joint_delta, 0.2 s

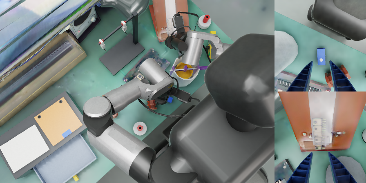R joints -11 -27 32 -110 6 84 -22, 366 -240 59, 47 -26 -85, -49 -87 0, 38. L joints -71 27 -91 -101 -107 -63 -28, 185 -22 65, -22 -12 -97, -45 89 0, 40. Camera 124 212 1202, 14 -13 -98, -67 -74 0

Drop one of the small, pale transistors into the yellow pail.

R488507497550499465504501 L500500500500500500500501
